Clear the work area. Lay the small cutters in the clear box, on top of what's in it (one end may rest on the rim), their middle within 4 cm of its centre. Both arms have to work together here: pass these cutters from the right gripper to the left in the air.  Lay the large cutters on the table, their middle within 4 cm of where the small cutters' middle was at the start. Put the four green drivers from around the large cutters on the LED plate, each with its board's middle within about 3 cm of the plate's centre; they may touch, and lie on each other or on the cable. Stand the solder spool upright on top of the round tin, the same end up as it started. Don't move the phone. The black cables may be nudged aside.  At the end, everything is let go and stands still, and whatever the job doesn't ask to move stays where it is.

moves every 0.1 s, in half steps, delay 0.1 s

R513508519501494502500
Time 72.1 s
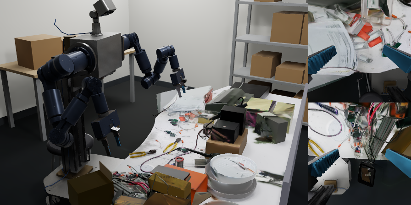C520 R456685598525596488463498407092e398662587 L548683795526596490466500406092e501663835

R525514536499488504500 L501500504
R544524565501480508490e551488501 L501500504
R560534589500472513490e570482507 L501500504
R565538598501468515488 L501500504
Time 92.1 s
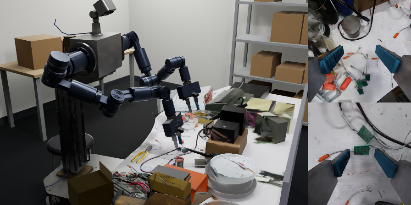C520 R536717667525596492457504410049e455636640 L562689734526592472428499430063e504658796

R501506502500500500460
R501500502500500500470
R500500500500500500470
R500500500500500500470
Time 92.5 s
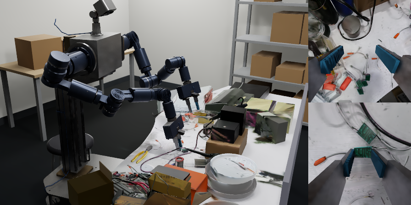C520 R537719668525596492457504410031e455636642 L562689734526592472428499430063e504658796

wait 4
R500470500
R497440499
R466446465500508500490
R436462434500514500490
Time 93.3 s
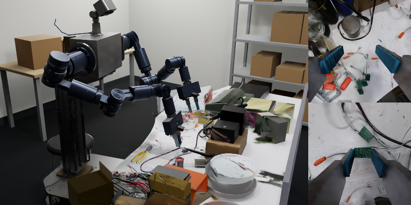C520 R535712667525596492456504410031e455636637 L562689734526592472428499430063e504658796

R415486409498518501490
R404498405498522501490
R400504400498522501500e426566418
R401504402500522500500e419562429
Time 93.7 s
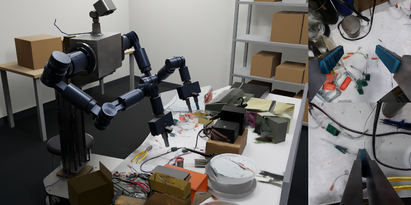C520 R517708650524596488444503417000e447646617 L562689734526592472428499430063e504658796

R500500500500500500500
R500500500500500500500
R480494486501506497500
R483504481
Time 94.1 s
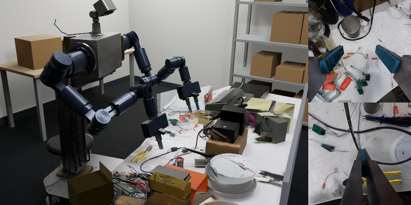C520 R510708643523596487439504421000e441651612 L562689734526592472428499430063e504658796

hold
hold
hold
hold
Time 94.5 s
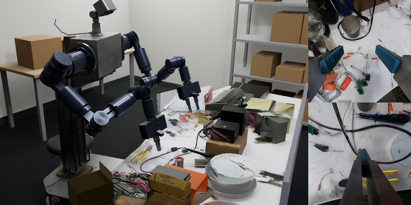C520 R509709642523596487439503421000e439652610 L562689734526592472428499430063e504658796

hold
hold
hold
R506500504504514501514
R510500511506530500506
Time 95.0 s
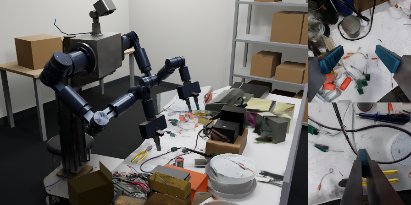C520 R509709642522597487437504423004e440652611 L562689734526592472428499430063e504658796

R515500518510546499500
R519498523513558500500
R520498525513562502507
R522498526515562499507
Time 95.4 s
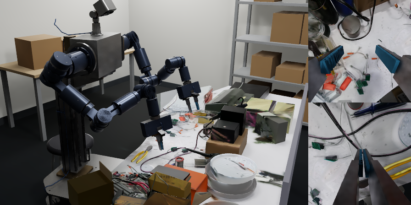C520 R512709646517598487413509452006e443652619 L562689734526592472428499430063e504658796

R522498526515562499506
R520498527513560500500
R520498527513560500505
R521498524515562499500
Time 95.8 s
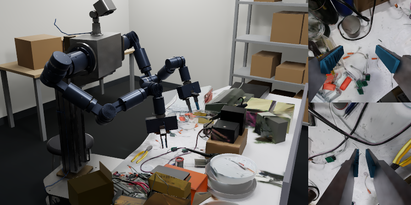C520 R517708651512599490401512499015e447649628 L562689734526592472428499430063e504658796

R521498524515562499505
R522498526515562499500
R522498526513562500505
R521498524513560500500
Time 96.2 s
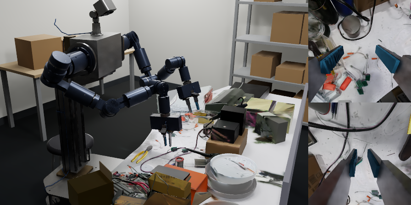C520 R521708655509599495412510547022e451645635 L562689734526592472428499430063e504658796

R521498524515560499506
R521498524515562499505
R520498525513558500500
R518498521510552499500
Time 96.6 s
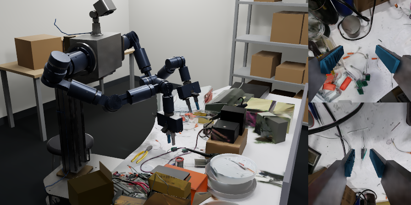C520 R526708660508600501444503583029e453641639 L562689734526592472428499430063e504658796

R514498514508536499500
R508500510506522500500
R504500505502510499500
Re503496490
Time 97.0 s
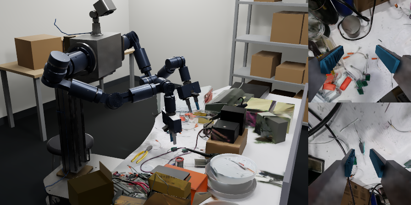C520 R528708663509599504465499594029e454639641 L562689734526592472428499430063e504658795

Re503496490
hold
hold
hold
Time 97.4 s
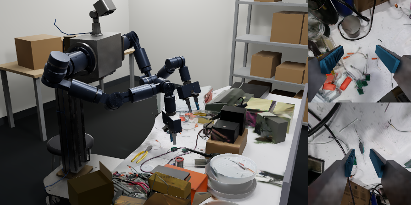C520 R528708663509599504466499594029e454639640 L562689734526592472428499430063e504658795

hold
hold
R498514501501498502500
R496528501499496504500
R498528501
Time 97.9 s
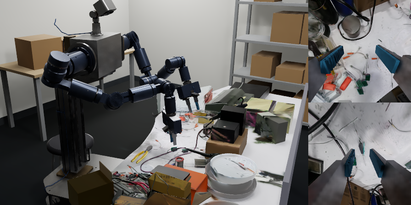C520 R528710663509600504465499594029e455639641 L562689734526592472428499430063e504658795

R501522502
R500522500
R503524501
R503524501
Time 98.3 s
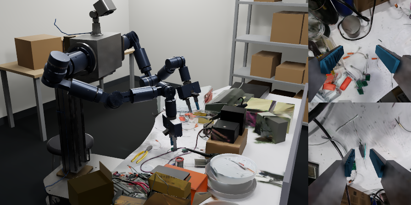C520 R528715663508600504464499593029e455638642 L562689734526592472428499430063e504658795

R503522501
R501512502500500500471
R501502502500500500471
R500500500500500500486e501498491
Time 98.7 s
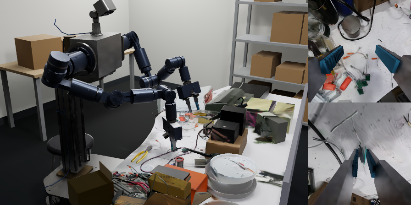C520 R528718663508600504464499593015e455638643 L562689734526592472428499430063e504658795

R500500500500500500486e501498491
R499500498500500500486
hold
hold
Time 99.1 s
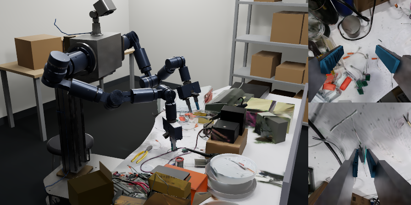C520 R529718663508600504464499593015e455637643 L562689734526592472428499430063e504658795

hold
hold
hold
hold
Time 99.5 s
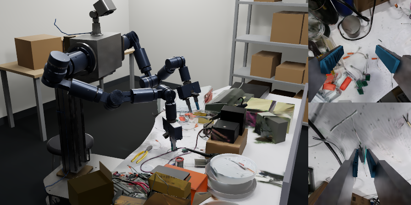C520 R528718663508600504464499593015e455637642 L562689734526592472428499430063e504658795

R500472500
R500442500
R482442474500480500490
R462454452500462500490
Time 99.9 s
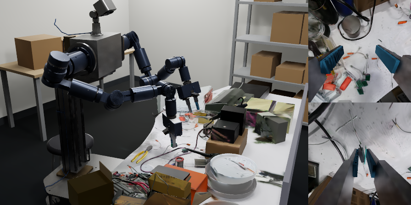C520 R528711662508600504461499592015e455638639 L562689734526592472428499430063e504658795

R443482429500450500490
R434498417500440500490
R430506410498438501490
R430504412500436500490
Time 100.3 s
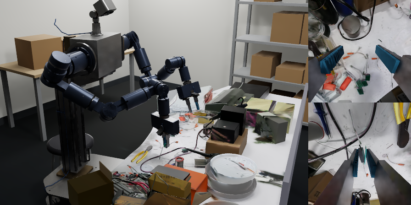C520 R516706648506600507427500569015e448647622 L562689734526592472428499430063e504658795

R429504413500436500490
R430504412500438500490
R430504412499438503490
R430504412498438501490
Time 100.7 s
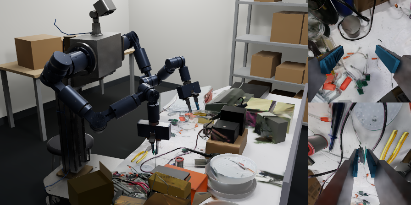C520 R502707630502600509403500525015e437652605 L562689734526592472428499430063e504658795

R436502421500442500490
R440502426501446502490
R457502445500462500490
R470502464500478500490
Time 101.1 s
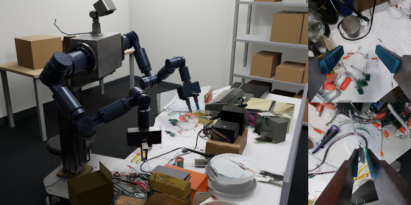C520 R489707614498600509401500483015e427652592 L562689734526592472428499430063e504658795

R486500484500488500490
R496500495
hold
hold
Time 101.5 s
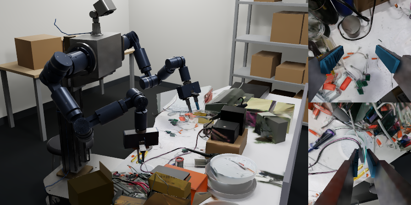C520 R486707611498600508403500476015e424652589 L562689734526592472428499430063e504658795

R496518499
R492536496
R492538496
R495534498
R497528499
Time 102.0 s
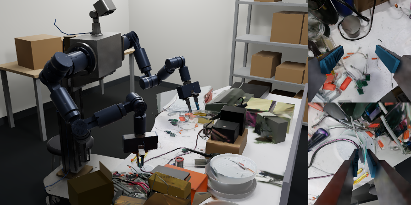C520 R485713611498600509403500475015e422654589 L562689734526592472428499430063e504658795

R500524500
R502514499500500500514
R500504500500500500509
hold
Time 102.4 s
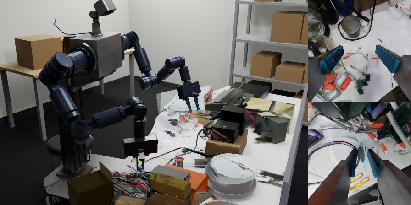C520 R485717610498600509403500476023e420655589 L562689734526592472428499430063e504658795

hold
hold
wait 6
R501472497
R503444497
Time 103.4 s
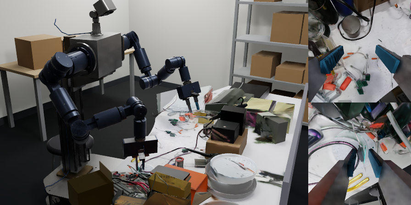C520 R485717611497600509403500475024e421655590 L562689734526592472428499430063e504658795

R532448525504524499500
R557464554508546497500
R572482576509554495500
R579496584509560495500
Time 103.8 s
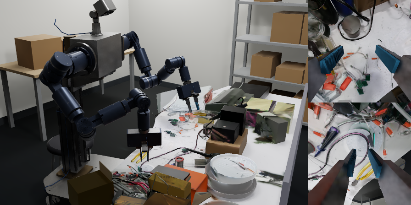C520 R493708618501599512400501499024e428653594 L562689734526592472428499430063e504658795

R580500588509560495500
R582500587511560494500
R583500585511562494500
R583498583509562495500
